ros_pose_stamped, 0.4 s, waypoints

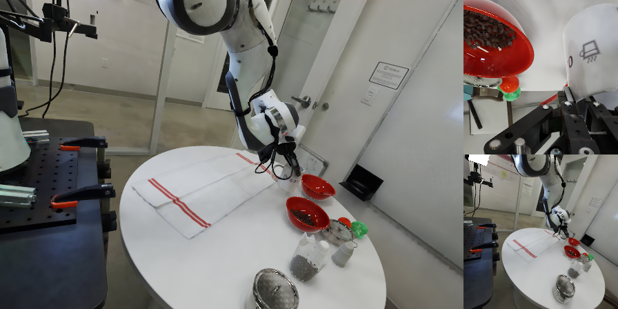R 854 -42 134, 62 -32 -72, 45 89 0, 9. Camera 157 -518 494, 55 72 -42, 83 -47 28
pose: {position: {x: 0.8543, y: -0.0424, z: 0.1339}, orientation: {x: 0.215, y: 0.902, z: -0.088, w: 0.364}}
gripper: {position: 0.0095}

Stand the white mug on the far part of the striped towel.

pose: {position: {x: 0.7797, y: 0.0215, z: 0.1343}, orientation: {x: 0.215, y: 0.901, z: -0.089, w: 0.365}}
gripper: {position: 0.0000}
